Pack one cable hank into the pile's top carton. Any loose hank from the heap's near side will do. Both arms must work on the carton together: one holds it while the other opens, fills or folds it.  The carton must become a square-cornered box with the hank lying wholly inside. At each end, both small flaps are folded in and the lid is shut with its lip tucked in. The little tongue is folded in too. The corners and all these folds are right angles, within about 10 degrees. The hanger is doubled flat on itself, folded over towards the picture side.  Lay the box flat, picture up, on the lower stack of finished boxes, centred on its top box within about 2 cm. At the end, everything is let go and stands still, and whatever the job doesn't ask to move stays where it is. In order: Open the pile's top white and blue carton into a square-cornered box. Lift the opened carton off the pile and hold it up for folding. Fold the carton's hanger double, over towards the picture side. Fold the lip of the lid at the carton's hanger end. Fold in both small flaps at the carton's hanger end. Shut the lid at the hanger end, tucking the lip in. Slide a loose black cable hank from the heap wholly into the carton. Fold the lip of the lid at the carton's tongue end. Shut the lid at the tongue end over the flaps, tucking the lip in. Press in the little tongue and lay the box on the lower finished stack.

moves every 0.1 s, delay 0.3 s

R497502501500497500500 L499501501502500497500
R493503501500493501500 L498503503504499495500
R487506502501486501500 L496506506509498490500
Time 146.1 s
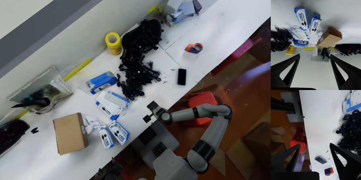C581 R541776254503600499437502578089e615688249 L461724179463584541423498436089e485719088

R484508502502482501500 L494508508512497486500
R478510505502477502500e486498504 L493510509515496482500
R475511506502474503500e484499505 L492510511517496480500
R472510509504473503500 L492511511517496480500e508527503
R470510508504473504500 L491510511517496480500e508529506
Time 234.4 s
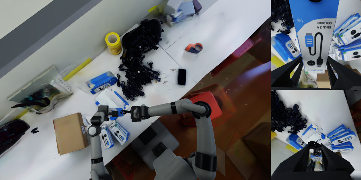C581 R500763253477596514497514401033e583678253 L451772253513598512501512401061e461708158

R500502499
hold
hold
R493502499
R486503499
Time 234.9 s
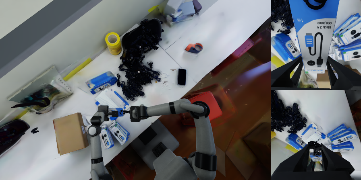C581 R499763253477596514497514401033e581679253 L451772253513598512501512401061e461708158

R482503498
R482503496
R482504498
R482504498
R484503498
R486503497
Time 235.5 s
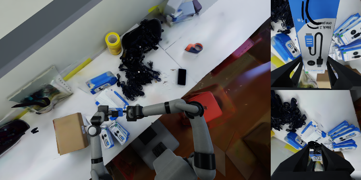C581 R492764253478596514496514401033e575681253 L451772253513598512501512401061e461708158

R490502498
R493501499
R497501500
hold
hold
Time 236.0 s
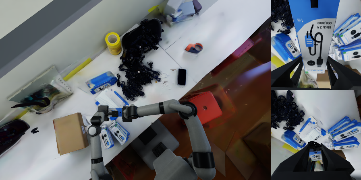C581 R485766252478597513496512401033e569683253 L451772253513598512501512401061e461708158

hold
R499501500500500500518
R499500500500500500518
R500500500500500500515
hold
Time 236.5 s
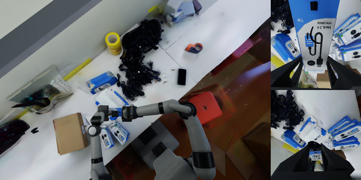C581 R485766252478597513496513401034e568684252 L451772253513598512501512401061e461708158

hold
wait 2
R509496500
R518492500
R516491492497503505500 L495497492
R510493484494506510500 L491495484500501499490
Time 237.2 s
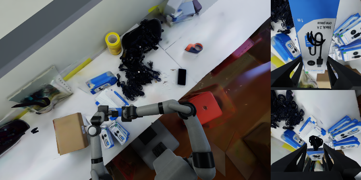C581 R485766252478597513496512401049e569683253 L451772253513598512501512401061e461708157

R499495473489509520488 L486491474499502499490
R491496469484511528488 L481491467499502499490
R490498463482513530484 L479488462499503498490
R488499459482514530491 L478487457498503498490
R484494451483514530487 L475488451497503498490
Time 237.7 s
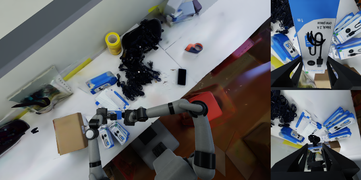C581 R485759243456589506488500401040e582683254 L449771246515598511499512401061e460706153

R482493447483514529491 L475488450497504498490
R481492446483514530487 L474487449497503497490
R480493446483514531491 L475488449497503497490
R480491444485512525486 L474488450497502497490
R480491445488510519491e460557480 L475488453497502497490
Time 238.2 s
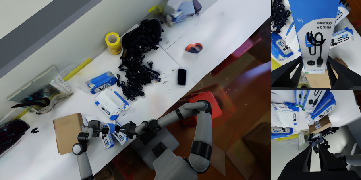C581 R476754221414551501476461411016e593701255 L439765225521597507492509401061e458699139

R481487453491508514500e457539481 L479491458498502498490
R482487456493505510500 L482493462498502498490e502487492
R487489470496504507500 L487495472498502498490e502487498
R493495477497502503500 L489494481
R497498488498502501500e478493497 L494491492
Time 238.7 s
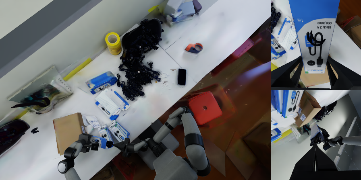C581 R465749197402516513479437425000e579729248 L427759204526596503486507401061e458694131

R498499491e478487501 L496495493
R498497495 L497498494
R498499500 L498498496e501494503
R500502501 L498498497e501495503
R500502501 L498497500
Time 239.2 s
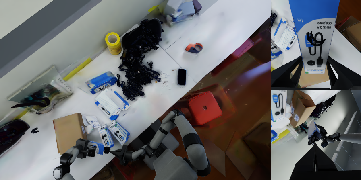C581 R463746188402511515481434428000e569732244 L424758197528596501485506401061e459691130

L499497502
hold
hold
hold
hold
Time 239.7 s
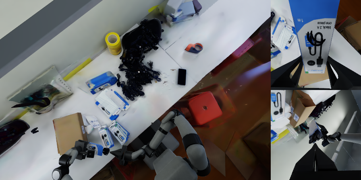C581 R462746188402511516481433428000e568732244 L423757195527596500486504401061e459690130

R494502502497499500500
R487503504495498499500
R484501506487500500500
R484499503479502501500e494512491
R486501500472504501500e495521485
R484498501469506501500
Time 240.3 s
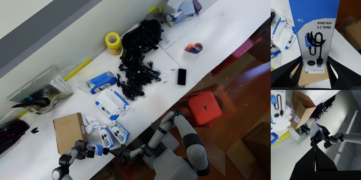C581 R459747190402514514480429432000e568733243 L423757195527596500486504401061e459690130

R482498504467508499500
R482499504468508498500 L504501503
R484502499476505498500 L503501502
R483501500484504499500
R482502502492502499500
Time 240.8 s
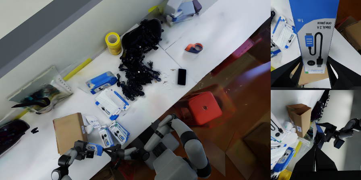C581 R451749192404523515474406477000e565743235 L422757195527596501486505401061e459689130

R481504502497501499500
R484502501
R487501501
R491501501
R493501500
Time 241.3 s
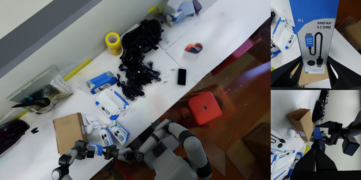C581 R442751192406529515470405498000e561749228 L423757195527596500486504401061e459689130

R497500500
hold
hold
hold
R505498497500499502500
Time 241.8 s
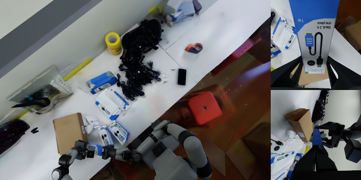C581 R439751193406529515470405498000e559749227 L423757195527596500486504401061e459689130

R511496495501499504500
R519495495502499506500
R524495495502499507500
R525494498501501505514
R525493499500501502505
R521491498500500500506
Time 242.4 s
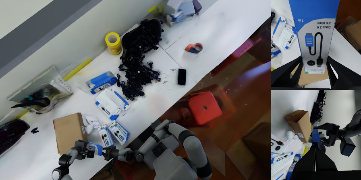C581 R444749190404524513476403497000e563750227 L423757195527596500486504401061e459689130

R518492500
R509488500502501500513
R503485499501501500511
R497490500500500501509
R493493499
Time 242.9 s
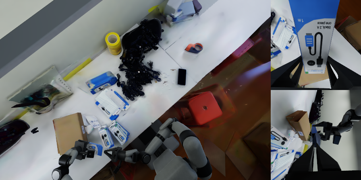C581 R453746189403522513478402498008e568750230 L423757195527596500486504401061e459689130

R490500501
R488503502
R493504501
R497505500
R498503499500500500489
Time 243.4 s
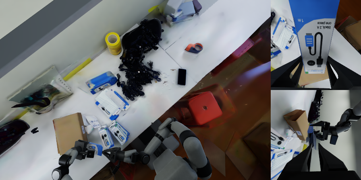C581 R451743190403521514479402497019e566749231 L423757195527596500486504401061e459689130

R499501500500500500489
hold
hold
hold
hold
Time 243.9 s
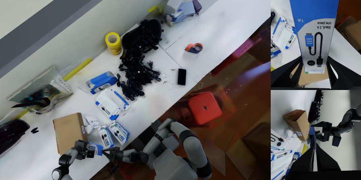C581 R450745190403521514479402497005e566749230 L423757195527596500486504401061e459689130

R500500501501500502495
R500501501501500503495
R499499501501500506500
R498497501501500509500
R496496500501499511500
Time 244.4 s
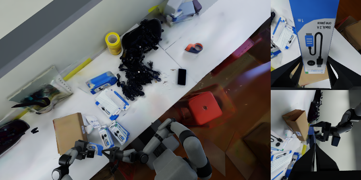C581 R449744190403519514481402497001e566750229 L423757195527596500486504401061e459689130

R495496500502499512499
R495497500501500512499
R494498501501500511499
R494498500501499509499e496503495
R495499500501499508499
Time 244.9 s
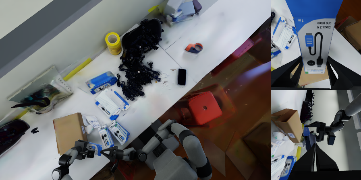C581 R448742190401501513499400494001e567752227 L423757195527596500486504401061e459689130

R496500500501500505500
R498500500500500503500
hold
hold
hold
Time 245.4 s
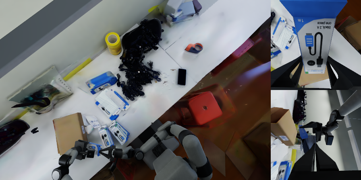C581 R446741190402487512512401492001e566754224 L423757195527596500486504401061e459689130

hold
R499500500500500500514
R499500500500500500514
R500500500500500500511
hold
hold
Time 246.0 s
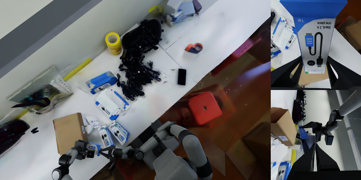C581 R445741190402486512513401492008e566754224 L423757195527596500486504401061e459689130

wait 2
R509501499
R517503497
R517505497516498494508
R513505498531497488508
R508499506539497486511
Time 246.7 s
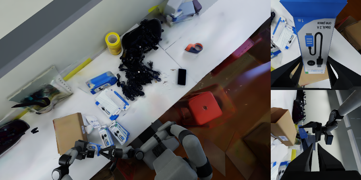C581 R447741190402486512513401493013e567753226 L423757195527596500486504401061e459689130

R507496506541496486507
R507500500542494484515
R505502502541495484512
R502501502540495486526
R501502499539495486521e480437510
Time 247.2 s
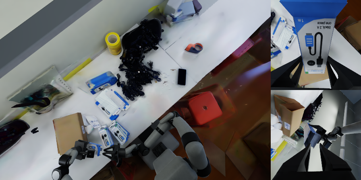C581 R452744189400507502493419442029e566734241 L423757195527596500486504401061e459689130

R499501499538495486532e477437502
R497498497538494486522
R494499499530495489521
R491500501521497492511
R488502502510499497506
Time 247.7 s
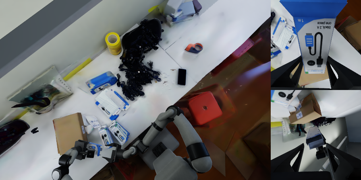C581 R452746190406533508485480403072e558706249 L423757195527596500486504401061e459689130

R489503501503500500500
R491502501
R493501499
R496500498
hold
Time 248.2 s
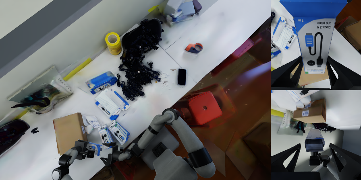C581 R448747190409539514487506401087e551695245 L423757195527596500486504401061e459689130

hold
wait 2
R499499503500500500492
R499499507500501500492
R500499505500501498477
R501500502500501497482
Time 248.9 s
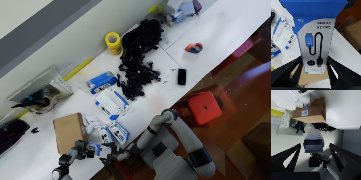C581 R446747190409538513488506401086e550695245 L423757195527596500486504401061e459689130

R499500501500501496474
R497501502500501494483
R495501501500500494482
R494502501500500496492
R502500501500500498495
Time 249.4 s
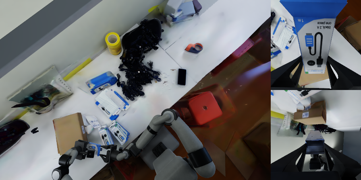C581 R446748191411544514487505401047e550695245 L423757195527596500486505401061e459689130

R510497500
R515493500
R516492501
R510486503501502498509
R505481503500501497509
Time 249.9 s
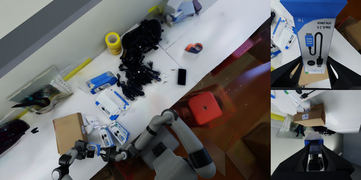C581 R447747190413548513488505401033e550693245 L423757195527596500486505401061e459689130

R495477503500501499509
R490481502501501498505
R486492501501500496500
R480495502500500497500
R481502502
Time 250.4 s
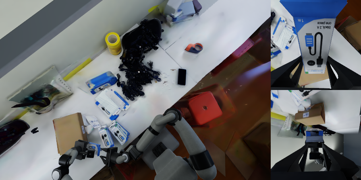C581 R449739190415551513487505401044e552688245 L423757195527596500486505401061e459689130

R482505501
R489508499
R496509498
R504508499
R509507501
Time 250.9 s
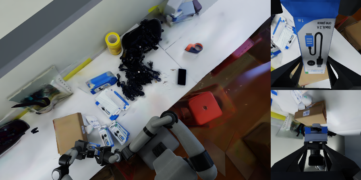C581 R440739192417554514487506401045e547687243 L423757195527596500486505401061e459689130

R510506501
R510506502
R511508502501501502500
R512510502502501505500e507503504
R510512502502501509500
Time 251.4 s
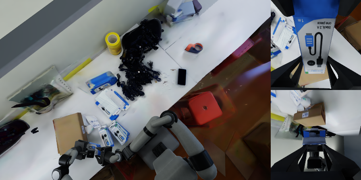C581 R442741191417554513488505401045e547688243 L423757195527596500486505401061e459689130

R509513503502500511500
R506513503501500511500
R504511502501500510500
R500508502501501509494
R497506503501501509494
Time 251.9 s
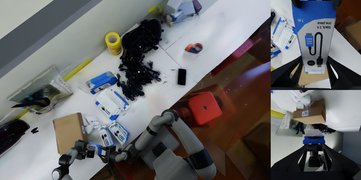C581 R446745190410542513488506401045e549692244 L423757195527596500486505401061e459689130

R495504501501500508494
R495503500501499506500
R496502499500499504500
R497501499500500503500
R498500500
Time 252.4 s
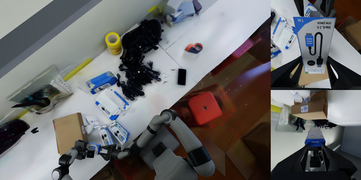C581 R444748191405528514487506401038e549698244 L423757195527596500486504401061e459689130

L502499502
L502499502
L502499502
L502499502
L502499503
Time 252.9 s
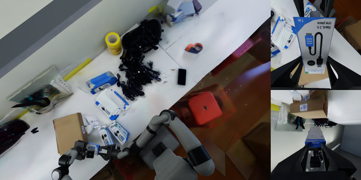C581 R443749191404526514487506401037e549700244 L422757194526596500486504401061e459689130

L502500502
L502500502
R505500501 L502499502
R510500502 L502499502
R512508502 L502499502
R512517504
R509518503
R507518502
R503510501500501501487e495499496
R502506499500500501487e494495496
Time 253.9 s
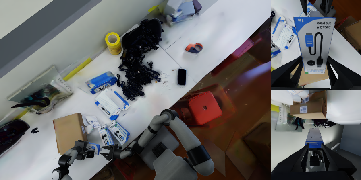C581 R447752190404525513488506401037e550701244 L423757195527596500486504401061e459689130

R500496499500500500480
R499490502500501499487
R499488502500500498493
R499486502500500498500
R499489504500501498500
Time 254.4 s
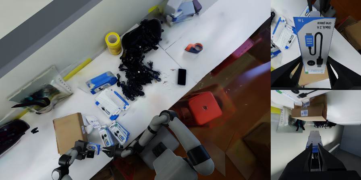C581 R448756191404526513488505401013e549701244 L423757195527596500486504401061e459689130

R497490503500501498500
R494493502
R493494501
R493499500
R492501501
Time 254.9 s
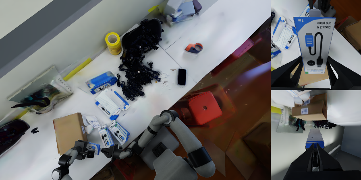C581 R447750191405529514487505401009e549697244 L423757195527596500486504401061e459689130

R495501500
R498500500
R498500501
R498500501
R498499501
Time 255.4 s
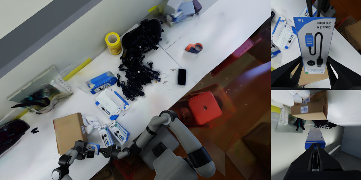C581 R444750191405529514487506401009e548696243 L423757194527596500486504401061e459689130

R498500501
R498499501
R498499501
R503498502 L501500502
R507496502 L501500502
R516493502500500499511 L501499502
R522492502501500499511 Le501493506
R535500520500500491511 Le502492507
R547510536499499484506 L496497501
R552514552499499480507 L513505507501507504490
R553515555499499478505 L532518510501515506490
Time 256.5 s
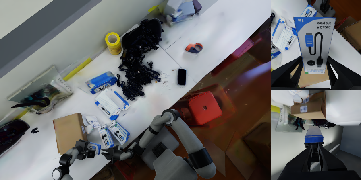C581 R451747190406532512489504401019e553692245 L424758195528596500485504401061e459689131

R554513553499499478507 L543525512501519506490
R553511550499498479505 L539525510502517506490
R553512551498498479507 L537525508501516506490
R554512551498499479505 L539526508501517506490
R545510545499500482507 L541527510501518506490
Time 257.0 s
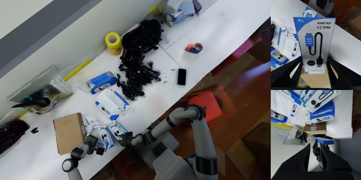C581 R476754212423564505497504400030e577675249 L437763202519598499463507407061e460688130

R536508536500500486505 L540526510501517506490
R526506523499499490500 L539526510501517505490e497521504
R520505517499500493500 L542526511501518504490e497526506
R513503513500500495500 L532531506500513503490
R511503509501500496500 L524533503499509503490
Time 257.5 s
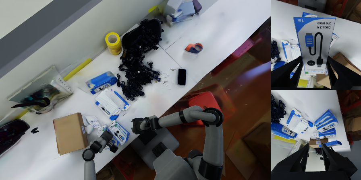C581 R498759231447585499502500400039e590665246 L455774208506600500437503423061e460691130

R507502505 L512530499499504501490
R505502503 L508526498
R504502502 L502520496
R504501502 L501517496
R504501502 L501512497
